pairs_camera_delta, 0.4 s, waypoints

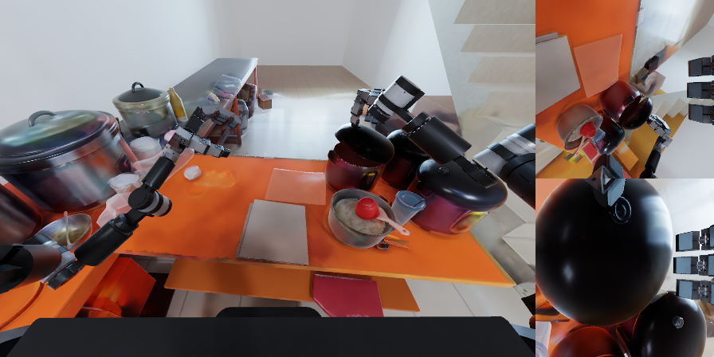R 422 -248 809, -9 75 65, -93 18 -33, 89, tips -104 -45 143, -141 -150 138, -114 -169 138, -90 -189 129. L -136 -116 612, 79 49 37, 2 -62 78, 114, tips -111 43 144, -160 173 129, -136 196 129, -107 213 120. Base. Camera 686, 0 -75 -66

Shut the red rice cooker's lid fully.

R: position x=-29 y=+36 z=+24 rotation rx=+2.1 ry=+8.2 rz=-9.6 grip=-1 thumb thumb_x=+0 thumb_y=+0 thumb_z=+0 middle middle_x=+0 middle_y=+0 middle_z=+0 | L: position x=+0 y=+0 z=+0 grip=-1 thumb thumb_x=+0 thumb_y=+0 thumb_z=+0 index index_x=+0 index_y=+0 index_z=+0 middle middle_x=+0 middle_y=+0 middle_z=+0 ring ring_x=+0 ring_y=+0 ring_z=+0 | base forward=+0 left=+0 turn_left=+0.0
